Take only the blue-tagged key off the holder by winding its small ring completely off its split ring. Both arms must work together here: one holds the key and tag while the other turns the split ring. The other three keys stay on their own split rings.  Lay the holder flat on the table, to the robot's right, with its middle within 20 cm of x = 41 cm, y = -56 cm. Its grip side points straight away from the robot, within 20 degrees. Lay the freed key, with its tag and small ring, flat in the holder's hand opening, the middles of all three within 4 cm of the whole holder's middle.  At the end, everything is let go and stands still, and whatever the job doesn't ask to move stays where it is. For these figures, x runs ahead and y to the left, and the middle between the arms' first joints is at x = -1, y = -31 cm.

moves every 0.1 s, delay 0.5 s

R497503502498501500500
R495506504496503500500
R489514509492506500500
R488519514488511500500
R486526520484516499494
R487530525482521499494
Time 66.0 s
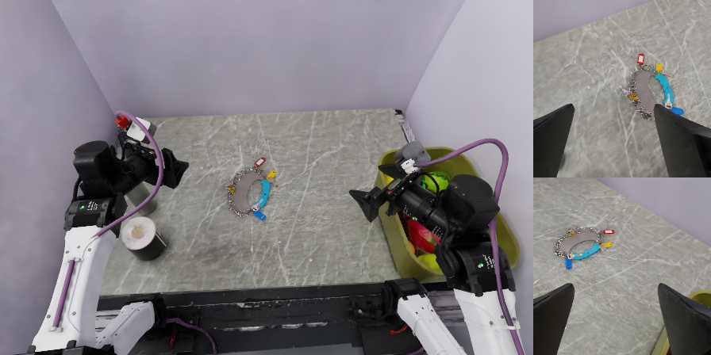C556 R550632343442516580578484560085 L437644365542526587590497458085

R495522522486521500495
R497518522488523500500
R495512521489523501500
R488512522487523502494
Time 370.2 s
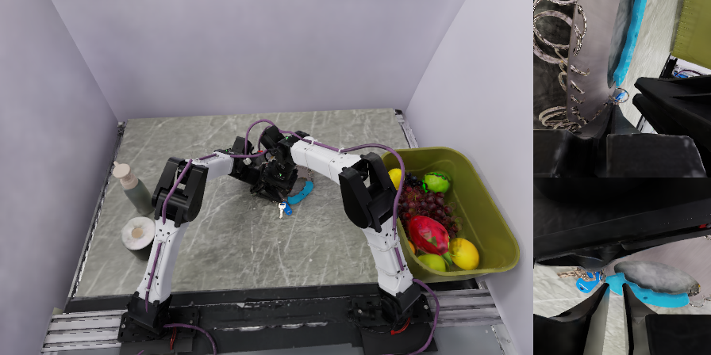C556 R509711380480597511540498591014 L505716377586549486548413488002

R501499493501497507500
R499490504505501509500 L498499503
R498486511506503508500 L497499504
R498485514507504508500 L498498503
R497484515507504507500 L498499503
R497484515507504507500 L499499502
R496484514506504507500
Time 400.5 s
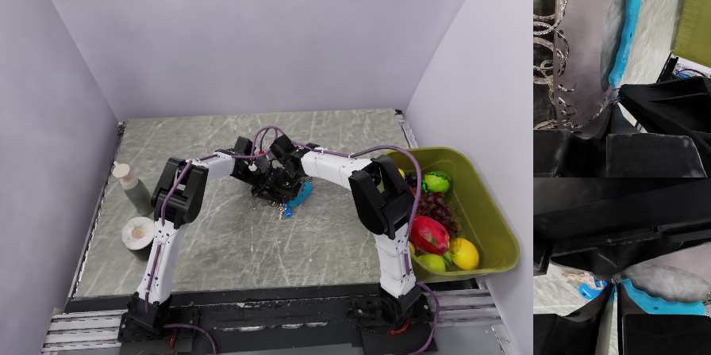C556 R509714376467594513537501593004 L506714375585551486550414488002

R501497500508500520500 L499500502
R501498501508500521500 L498502503
R500499503509500522500 L497503504502499502499
R499499503509499523500 L497503504502499502499
R499499503509499523500 L497503504502499502499
R499498503509500522500 L497503504
R500497503509500522500 L497502504
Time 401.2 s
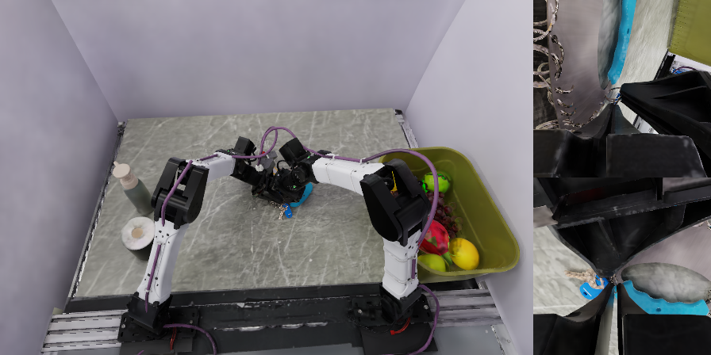C556 R510712375453586519537500593004 L507714374586549485548413488002

R499497503507501517500 L497501504
R499497503504501512500 L497501503
R499498502502501507500 L497501502
R499498501501501506500 L497501501
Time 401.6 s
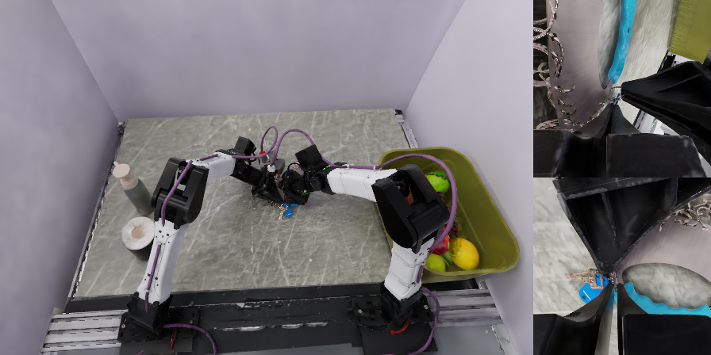C556 R510712374437574524536500593004 L507714374586549485548413488002

R500499500500501505500
R500499500500500505500
R500499499500500504500
hold
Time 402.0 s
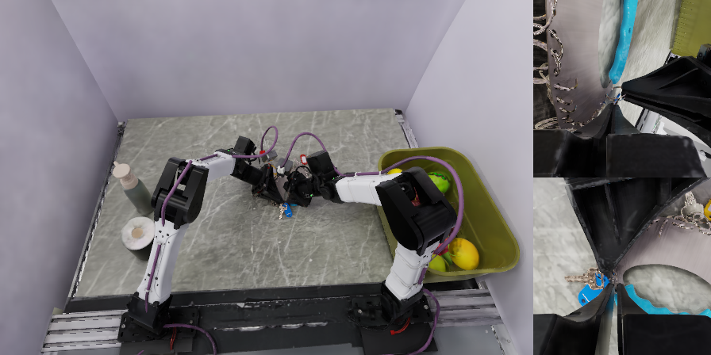C556 R510711375430565528537499593004 L507714375585551486549414486002

hold
hold
hold
hold
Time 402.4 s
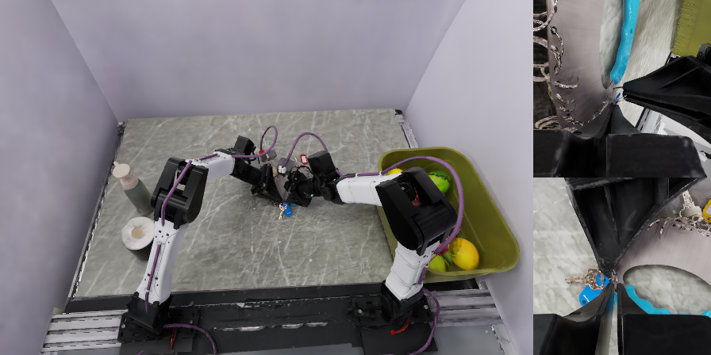C556 R510711375428563528537500593004 L506714375585551486549414486002

hold
hold
hold
hold
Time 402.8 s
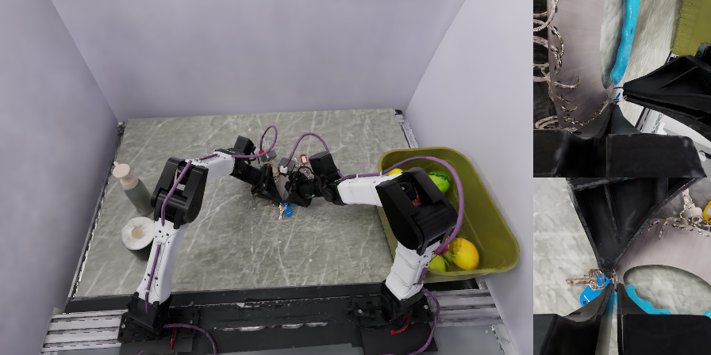C556 R510711375427562528537501593004 L506714375585550486549414487002

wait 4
R501500500502500505500 L500500500
R502500500504500510500 L501500499
R502500500506500515500
R501500501507501516500
R501500501507501517500 L500500500
R500500503507501518500
R499501504505500514500
R498503505504500509500 L498502502
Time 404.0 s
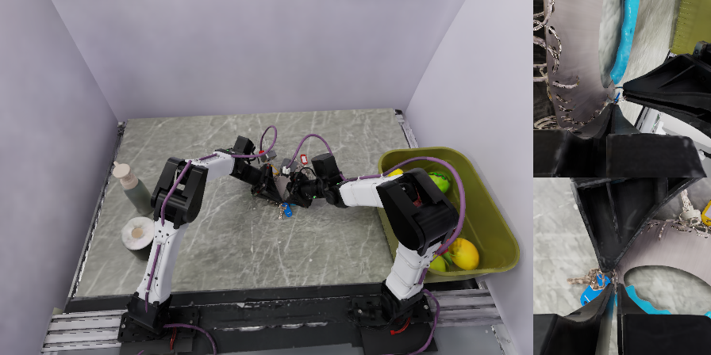C556 R510710375422555530536501593004 L506714375585550485548413487002

R498503505502500504500 L498502502
R498503505502500503500 L498502502
R498503505 L498502502
R498503505 L498502502
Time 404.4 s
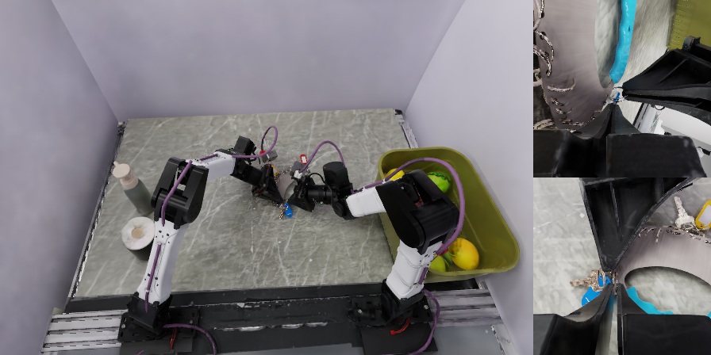C556 R511709374415540533537501593004 L507713374586549484547413487002

R498503505 L499502502
R499503504
R500501503
R500501502
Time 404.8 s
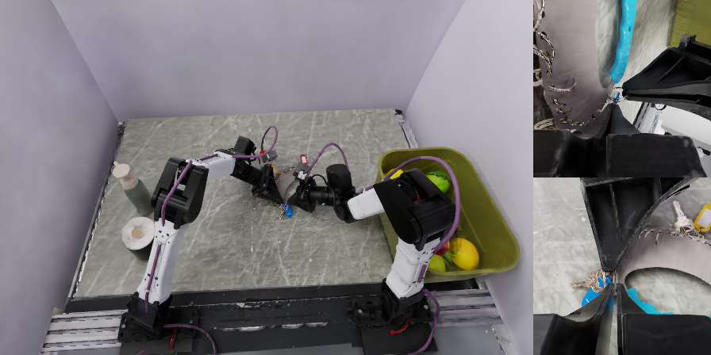C556 R511709374414538533537502593004 L507713374586549484547413487002

hold
hold
hold
hold
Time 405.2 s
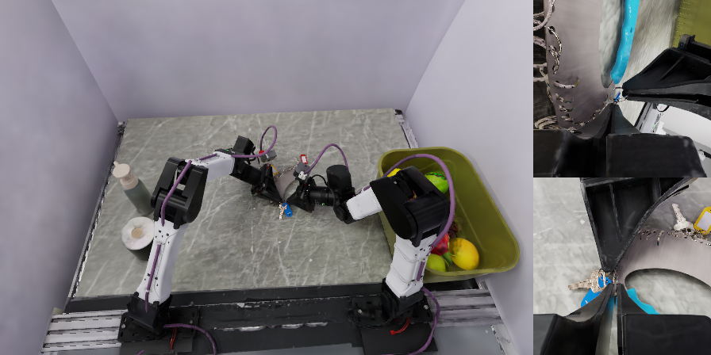C556 R511710374413536533536502593004 L506714375585550486549414487002

hold
hold
hold
L501500498
hold
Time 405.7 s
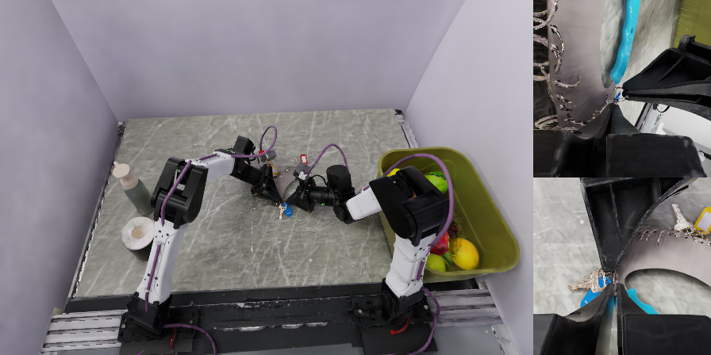C556 R511710375413536533536502593004 L506714375585551486549414487002

hold
hold
hold
hold
hold
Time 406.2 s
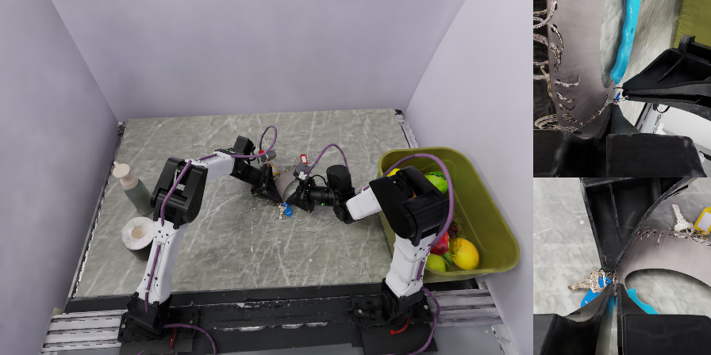C556 R511710375413536533536502593004 L506714375585551486549414487002

hold
L501498498
L502497498
R501500501502500502500 L502496498
R501500501503500506500 L503495497
R501500500504500509500 L504493497
R502499498505500511500 L505492495
R502497497505500512500 L505490494498501498499
R502496497505500513500 L505490494497502497499
R502496497505500513500 L504489495497502497499
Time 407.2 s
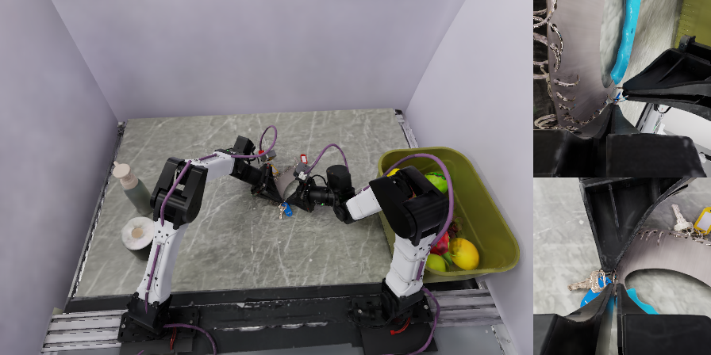C556 R511710375412534534537501593004 L506714375584552488551415486002

R502496497505500513500 L505489494497502497499
R502495497504500510500 L505489494497502496499
R502495496502500506500 L505489494497502496499
R501495496501500504500 L505489494497502496499
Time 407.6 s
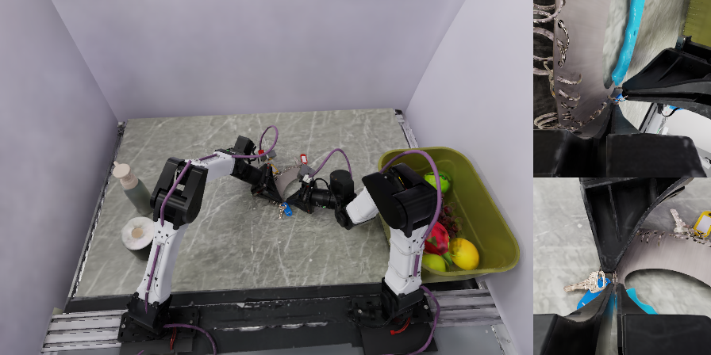C556 R511711375410525535537501593004 L506715376583554489553416485002

R501496496 L504489495497502496499
R501497497 L504490495498502497499
R501498497 L503492496498502497499
R501499498 L503493497498501497499
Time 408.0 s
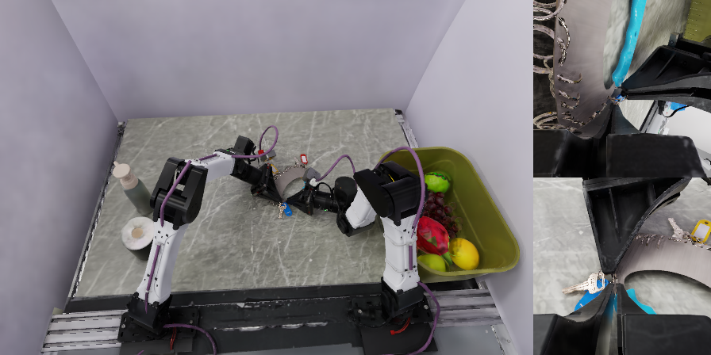C556 R511711375408515536536501593004 L506715376583554489553416486002

L502494499
R501502499 L502495499
R500503499 L502496500
R500503500 L501497500
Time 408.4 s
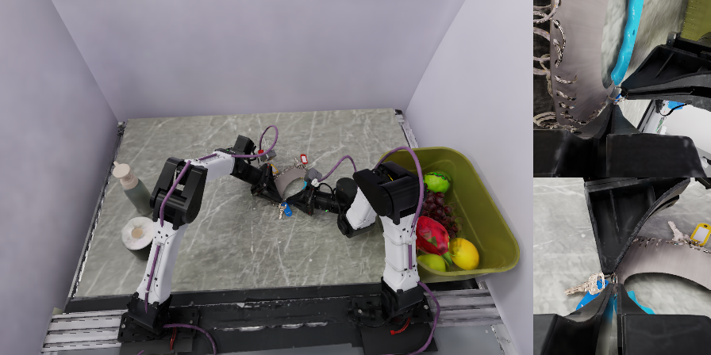C556 R511710375407512536536501593004 L506714375584553488552416487002

R500503500 L501497500
R500503500 L501497500
R501503500 L501498500
R501503500 L501498500
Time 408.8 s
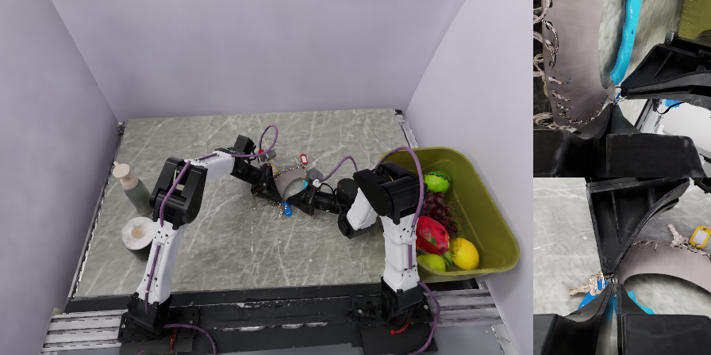C556 R511709375407511536536501593004 L506713375584552487551415488002

R501503500 L501498500
R501503500
R500503500
R501503500
R501503500
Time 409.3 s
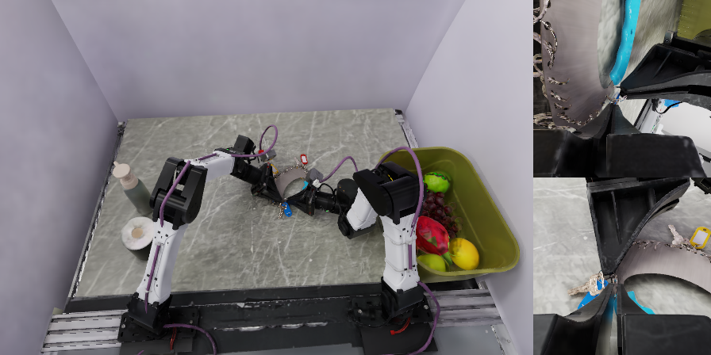C556 R511709375407511535536501593004 L506713375585552487550415488002

R500503500
R500502500
R500502500
R500502500
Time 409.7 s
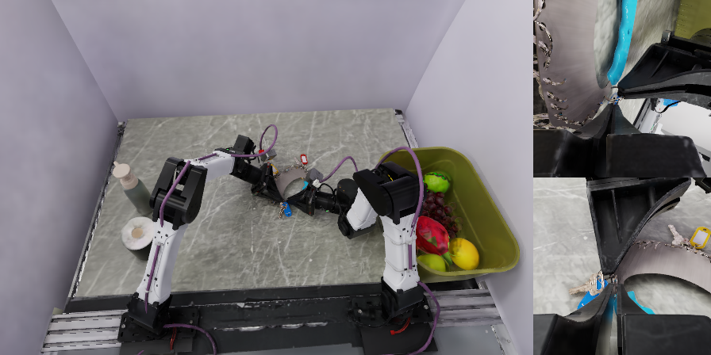C556 R511709374407511535536501593004 L507712375585551487550414488002

R500502500
R500502500 L500502501
L500503502
L500503502
L500503502
R500502500499501499514 L500503502
R500502500499500499510 L500503502
R500500499500500500507 L500502502
R497495497502497501500 L500503502
R497494497503497501500 L500503502
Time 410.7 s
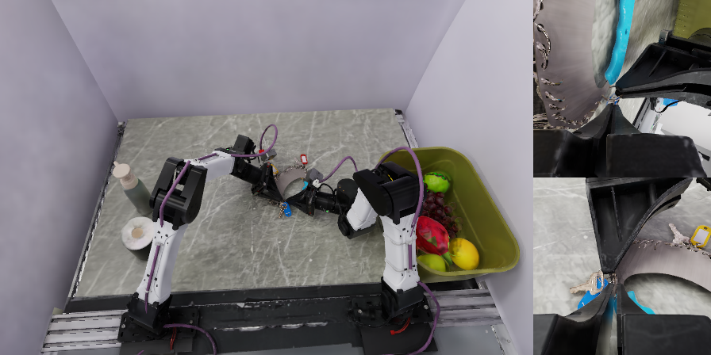C556 R511709374407511535536501593004 L507712375585551486549414488002

R497494497503497501500 L500503502
R497494497503497501500 L500503501
R498495498503497501500 L500504501
R498495498499497494500 L499504501
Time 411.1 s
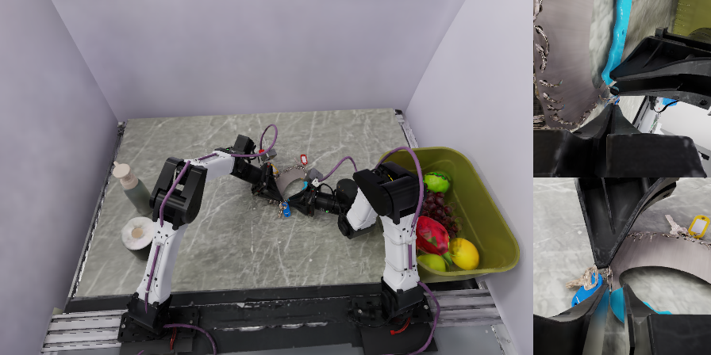C556 R512711375409514538539504592014 L507712375585550486549414488002

R498495498496498487500 L499504501
R497494498492498481500 L499504501
R498495501491499477500 L499504501
R499502500488500475500 L499504500
R504512496484501472500 L499504500
R507517492482502471500 L499504500
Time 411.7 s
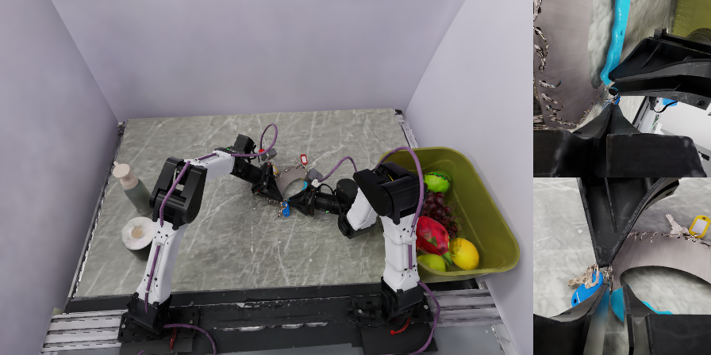C556 R512711375409518537538502592014 L507712375585550487549414488002

R508515491483502471500 L499504500
R507510491484502471500 L499504500
R508508491485502471500 L500503500
R508507491485502471500 L500503500
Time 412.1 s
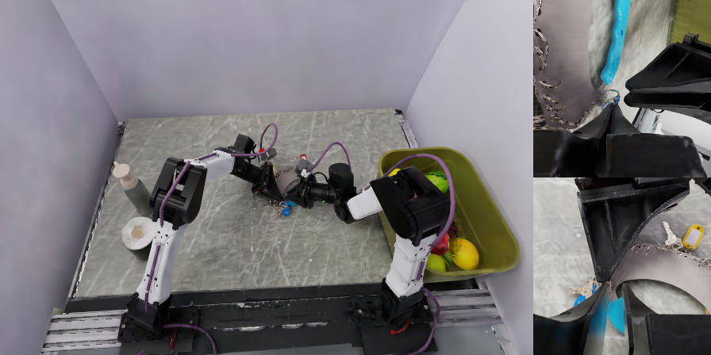C556 R510706377413536535537498593014 L507711375585550487549414487002

R508507490485502471500 L500503500
R509511490484502470500 L500503500
R510515488483502470500 L500503500
R512517487482502469500 L500502500
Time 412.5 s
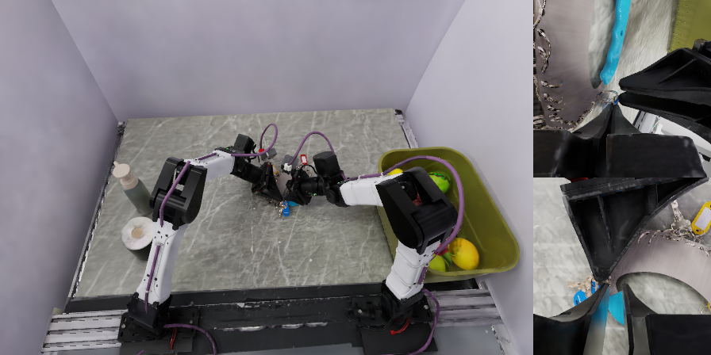C556 R509708378426560530537499593014 L507712375585551487550414487002

R512514486483502469500 L500502500
R513510487487501477500 L500502499
R513509486490501484500
R513508486493501490500
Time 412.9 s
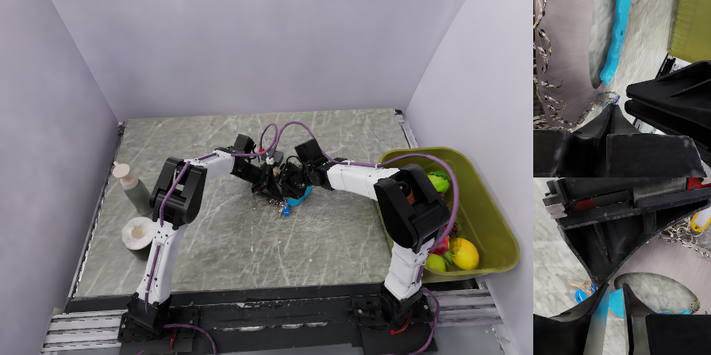C556 R507708379444580524537498593014 L507712375585551487550414487002

R510505490495501493500
R505502494497501496500
R503502495497500497500
R501501496498500498500
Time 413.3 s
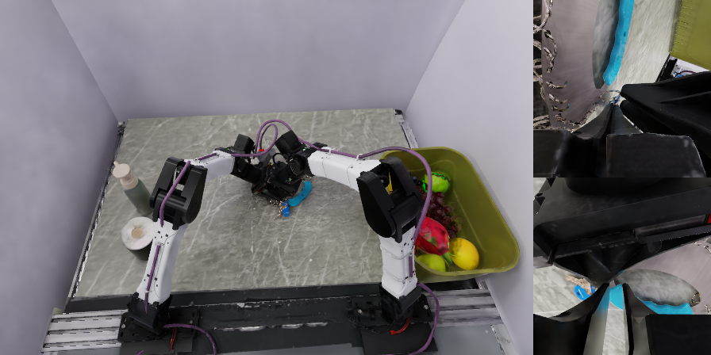C556 R508710378460590517537499593014 L507712375585552487550415487002

R500501498
hold
hold
hold
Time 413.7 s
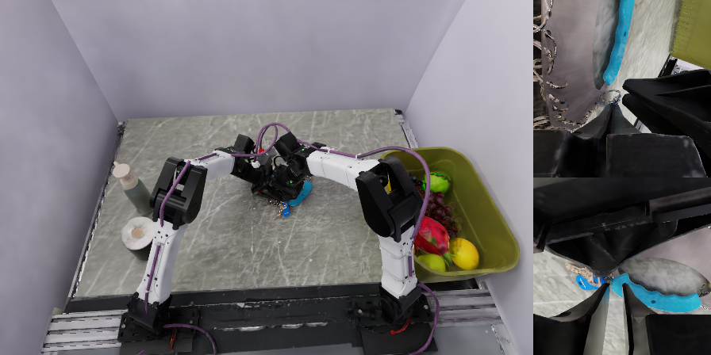C556 R510711376464592515538500593014 L507712375585552487550415487002

hold
hold
hold
hold
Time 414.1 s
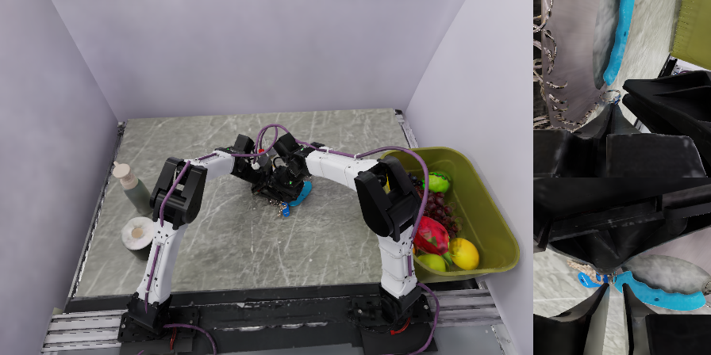C556 R510711375466593514537500593014 L507712375585552487550415487002

hold
hold
R499499500500500499500
R498499500499500498500
R496500500499500497500
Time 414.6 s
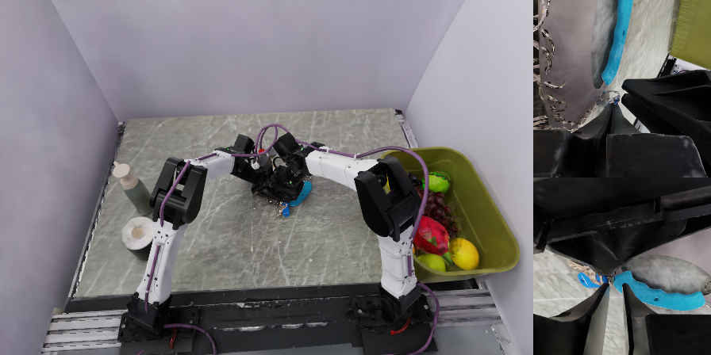C556 R510711376466593514537500593014 L507712375585551487550414487002

R496501498498500496500
R499503496497501496500
R501504495497501496500
R502504496497502497500
R502505496498502498500
R501503496
R501503497
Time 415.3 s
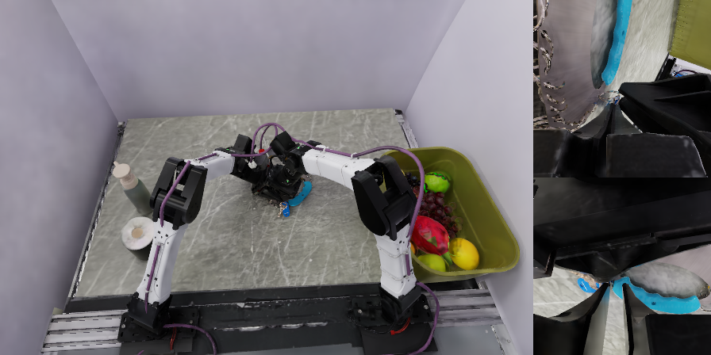C556 R508711376468594513536499593014 L507712375585551487550414487002

R501503497
R501502497
R501503497
R501502497
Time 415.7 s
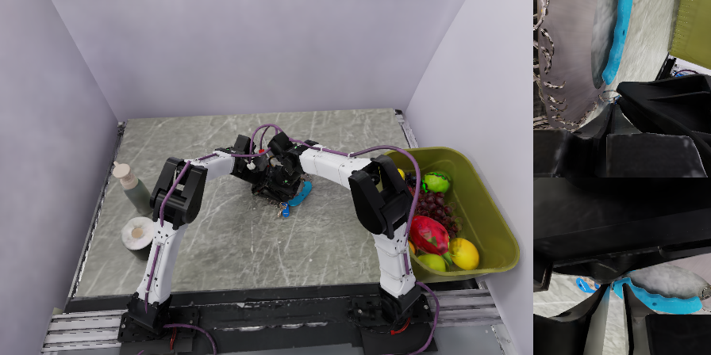C556 R509712376469594513537499593014 L507712375585551487550414488002

R501502497
R500502497
R500502497
R500502497
R500502497
R500502497
R500502497
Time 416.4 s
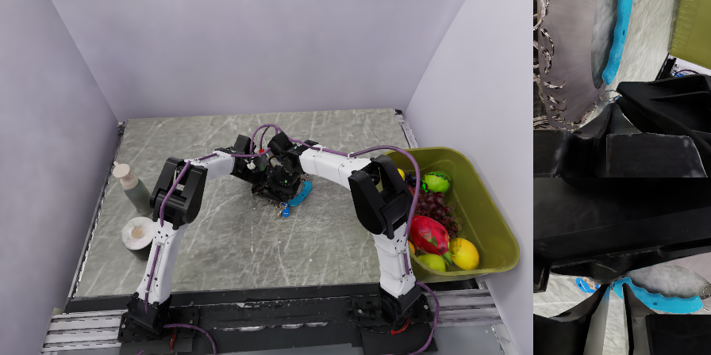C556 R509712376470594513538499593014 L507712375585551487550414488002

R500502497
R500502497
R500502497
R501502497
R500502498
R500502498
R500501498
R501501498
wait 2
L500499502
L500499502
L500499502
R500500501500499500495
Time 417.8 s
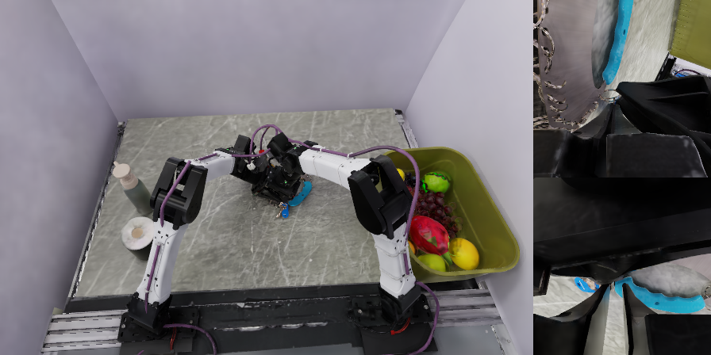C556 R509712376470595513538500592014 L507713374585551486550414488002

R500500502500499500495
R500499502500499500487
R501499503500500500491
R501498504
R501498504
R501498504
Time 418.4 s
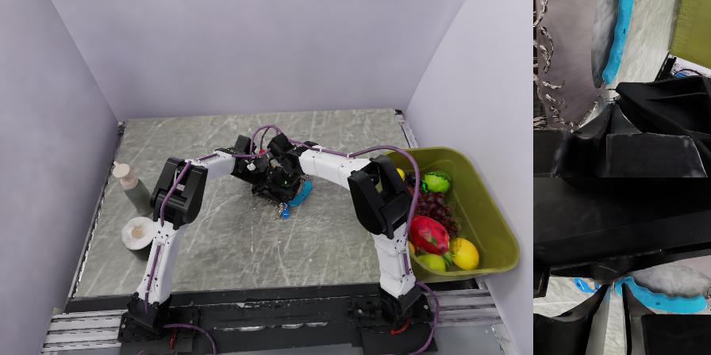C556 R509713375470595512538500593009 L507713374585551486550414488002

R501498504
R501498504
R500498503
R499498503
R499498502
R499498502
R499498502
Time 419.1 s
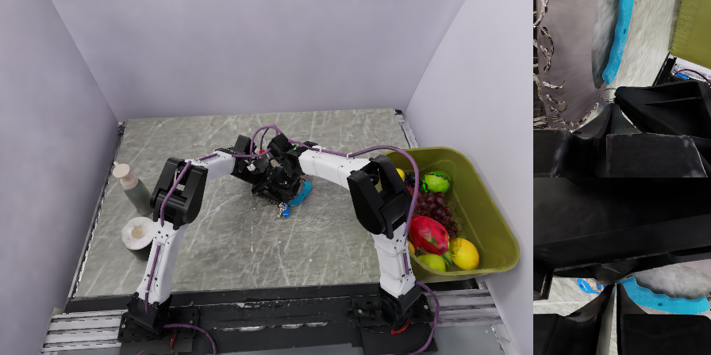C556 R509713375470595511538501593004 L507713374585551486550414488002

R499498502
R499498502
R499498502
R499498502
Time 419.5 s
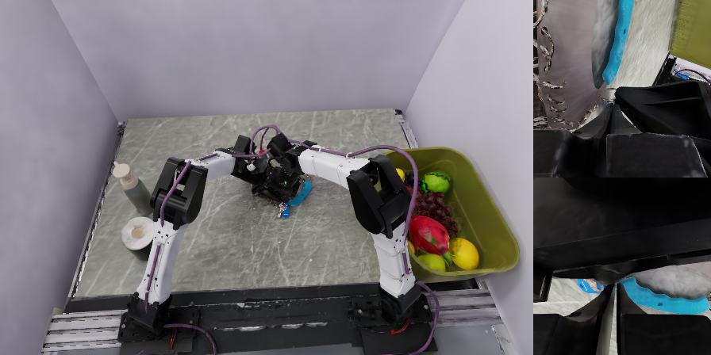C556 R509713375470595511538501593003 L507713374585551486550414488002

R500498502
R500499502
R499499502
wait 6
R500499501504500506497
R500498501506500513497 L499500500
R500498500509499518497
R501494499509499522497 L499497499
R501493500510499523497 L498496500
R501493501510500523497 L497496500
R501493501510500523497 L497496501
R501492500510500523497 L496497501
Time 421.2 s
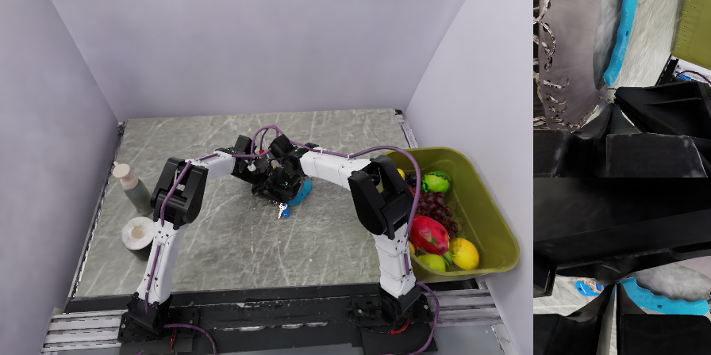C556 R509714375464592514537500593003 L507713375584552487551415488002

R502492500510500523497 L495497501
R502492500510501523497 L495497500
R502492499510501523497 L494497500
R503492499510501524497 L494497500
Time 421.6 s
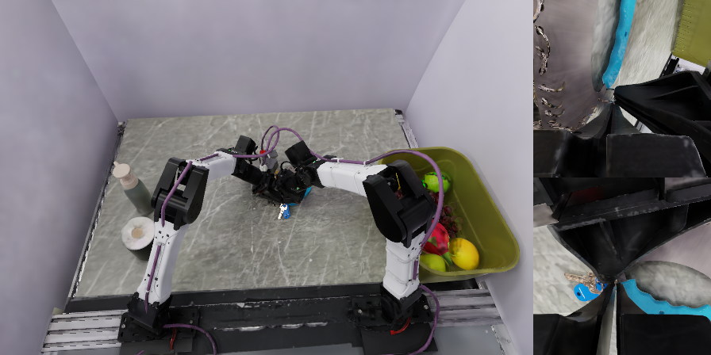C556 R509713375443579522537501593003 L507713375584552487551415487002

R502492500507501517497 L494497500
R502492500504501511497 L494497500
R502492500502501506497 L494498500
R502494500501501504497 L494498500
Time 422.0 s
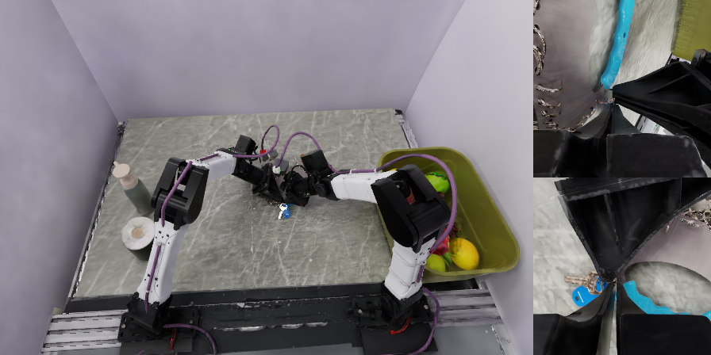C556 R509713375429565527536500593003 L507713375584552487551415486002

R503495499501501504497 L496500499
R504496498501501503497 L496501499
R504497498 L497501499
R504497499 L497501499
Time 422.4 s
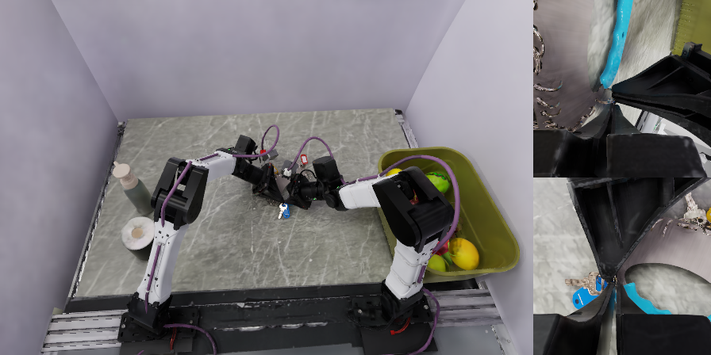C556 R509712375422555530536501593003 L507713375585551486549414486002

R503497499 L497502499
R503498499 L497502500
R503499500 L497503500
R503499501 L497503501
